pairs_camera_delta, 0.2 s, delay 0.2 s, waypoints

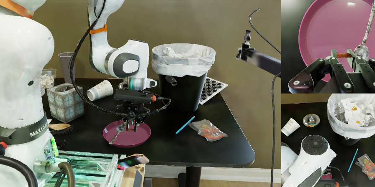R -36 137 1033, -8 95 31, -99 -11 8, 27. Camera 562, 0 -92 -40

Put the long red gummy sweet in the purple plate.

position x=+7 y=-3 z=+3 rotation rx=+0.8 ry=+0.3 rz=-0.6 grip=-11
